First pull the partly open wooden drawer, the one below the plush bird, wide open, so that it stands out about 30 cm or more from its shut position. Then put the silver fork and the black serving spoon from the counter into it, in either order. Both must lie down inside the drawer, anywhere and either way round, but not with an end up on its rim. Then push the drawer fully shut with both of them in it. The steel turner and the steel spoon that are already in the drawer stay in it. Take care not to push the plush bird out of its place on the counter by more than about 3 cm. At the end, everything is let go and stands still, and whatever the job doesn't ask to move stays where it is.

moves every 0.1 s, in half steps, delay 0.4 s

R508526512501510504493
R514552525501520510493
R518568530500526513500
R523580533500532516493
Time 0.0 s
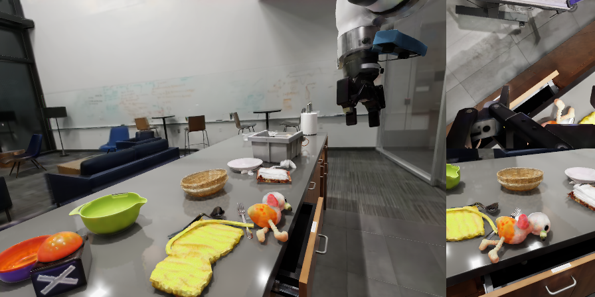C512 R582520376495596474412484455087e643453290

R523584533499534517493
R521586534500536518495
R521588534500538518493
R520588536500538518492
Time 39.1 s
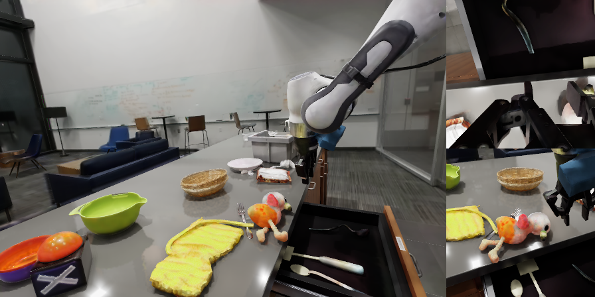C512 R568569428513597520435524428042e620451329

R379514500486540512495
R380516498486540512495
R380516498486542512495
R381516496486542512500
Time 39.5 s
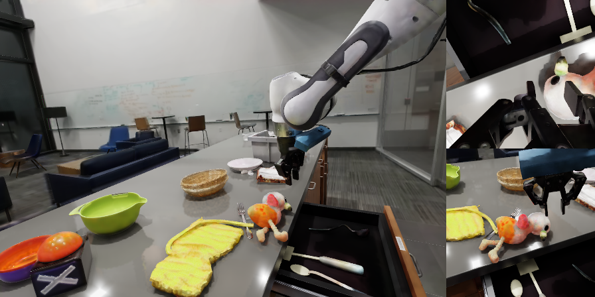C512 R554569426511598515421518442038e615453334

R380522495486540512495
R380530495486540512500
R383536495486538512500
R394554496487532509500
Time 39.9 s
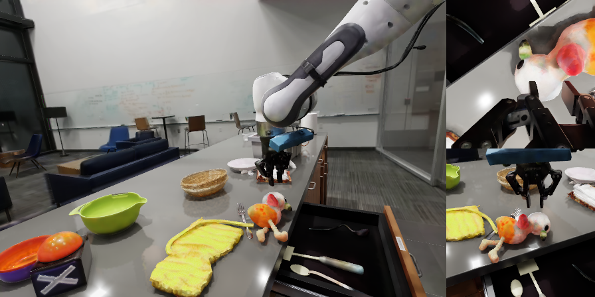C512 R539569425508599510410511458032e609455339

R409564499487526506500
R426568500487520506500
R436566502490516506500
R446554504491512505500
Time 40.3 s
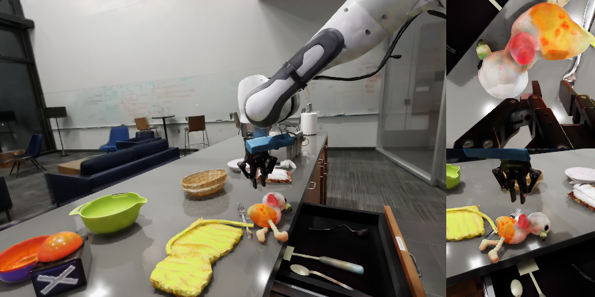C512 R525571423503600506403504476028e604459343

R451548505494508505500
R457544505495506507500
R461542504495504507500
R466540503497504505500
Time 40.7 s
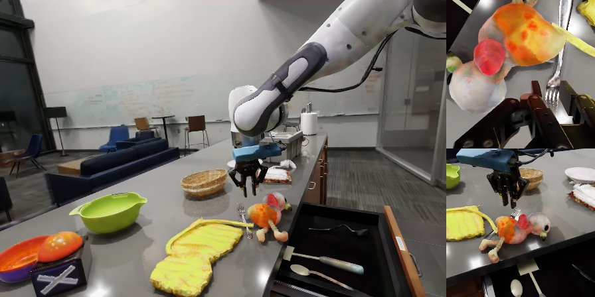C512 R518578422502600502401503485028e598463348

R467538502495504504500
R467538502495504504500
R469538503497504505500
R470534505497502505500
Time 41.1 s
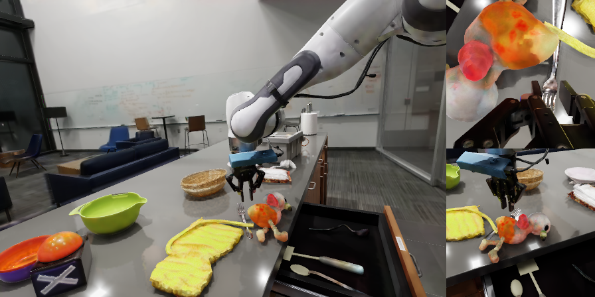C512 R515582422502600502401502487028e596466350

R473530505497502505500
R474524504
R474520504
R474520504
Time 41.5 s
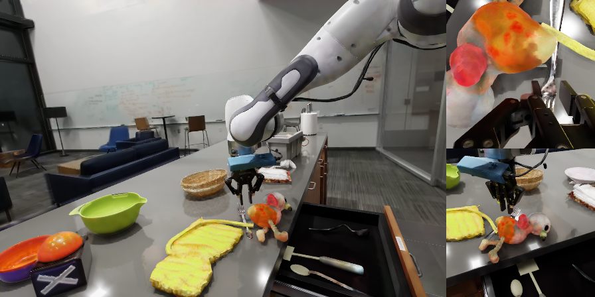C512 R514584422502600501401502487028e595467351

R474520504
R479520503
R485516505
R494508505
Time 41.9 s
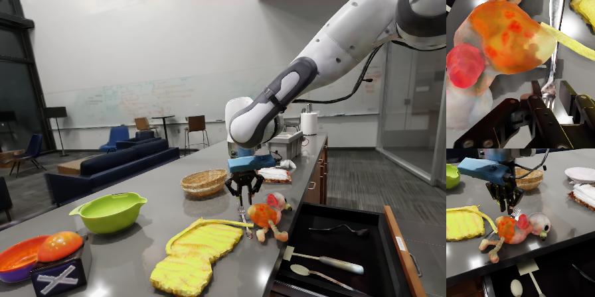C512 R514585422501600501401501487028e595467351

R500500506
R503496503
R503494500
R504496499
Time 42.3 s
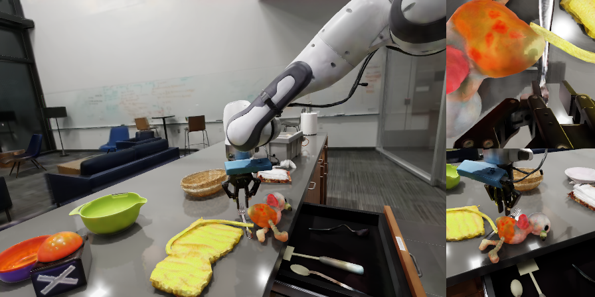C512 R511588422499600500401499488028e593469353

R505496496
R505498496
R505498496
R505498496
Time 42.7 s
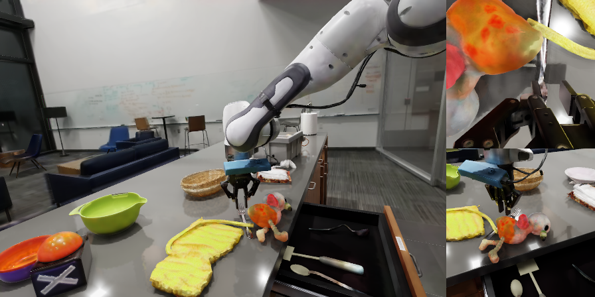C512 R510588423499600500401499489028e592470353

R505498496
R505498496
R505498496
R505498496
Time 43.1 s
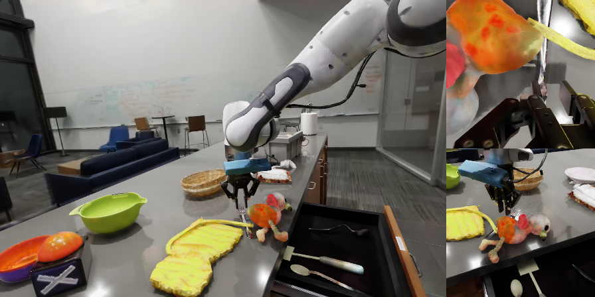C512 R510588423499600500401499488028e592470353

R505498496
R505498496
R505498496
R505498496
R505498496
R504500499
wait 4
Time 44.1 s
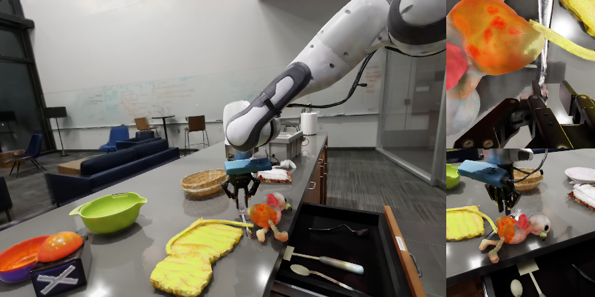C512 R511587422499600500401499488028e593469353

R497518497
R498538494
R498548494
R493554501
R488550508
R486546512
R485538513
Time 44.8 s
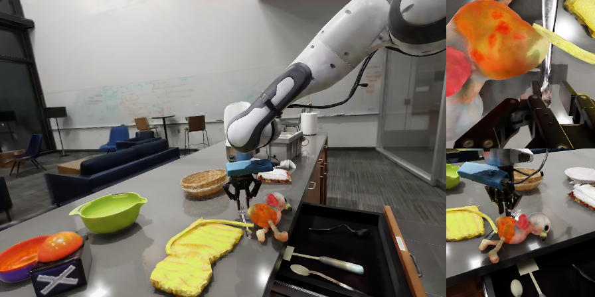C512 R512589421500600499401500488028e593469353

R485532513
R485528513
R486528512
R486528512
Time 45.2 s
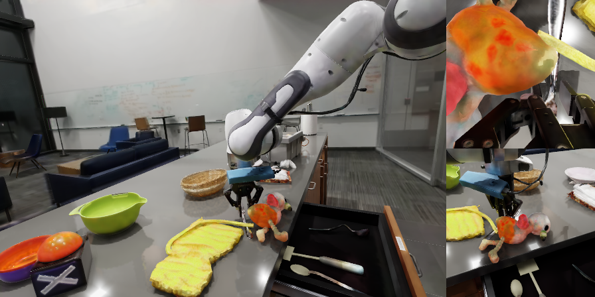C512 R513595420501600498401501488028e591471354

R485528510
R485524510
R485522510
R486520512504500502472
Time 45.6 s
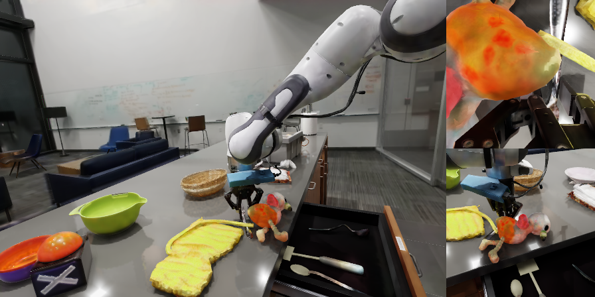C512 R513597420501600498401501488028e591472355

R486520512504500502472
R486520512504500502476
R489520512504500502486
R489520512504500502493
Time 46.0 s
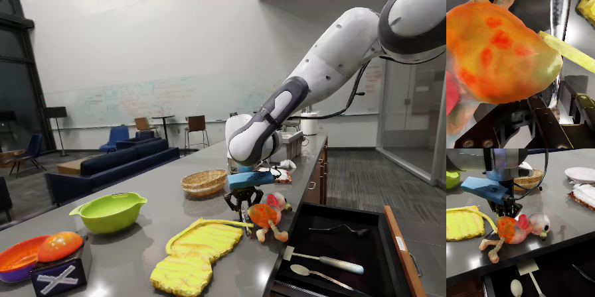C512 R513598420501600498401500488024e590472355

R489520512503500500493
R492520509503500500493
R492520509
R492520509
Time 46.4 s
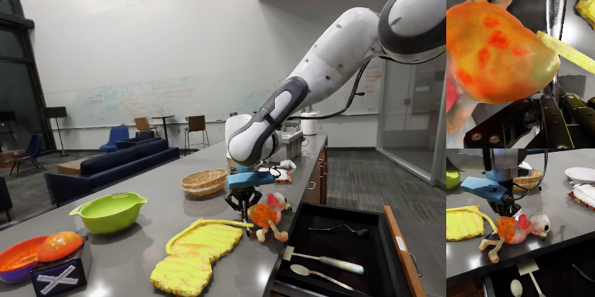C512 R512598420500600499401500488007e590472355

R492520509
R492520509
R492512515
R492504518
R488502539
R486498557
R484498580
R483498594
R483492597
R481488595
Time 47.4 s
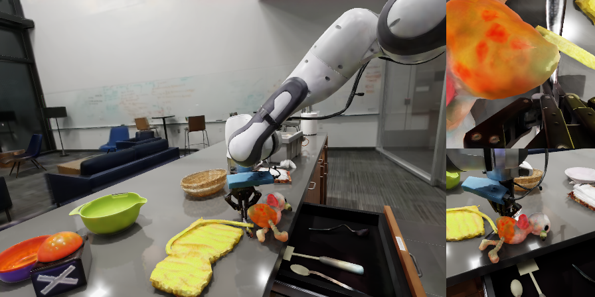C512 R512598423500600500401500488007e590474356

R485488568
R485470553
R487454540
R489434530
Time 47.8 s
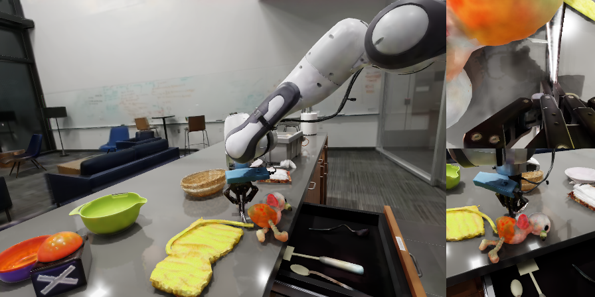C512 R511597434499600501401500488007e588477359

R493422522
R498440513
R502460506
R504476502
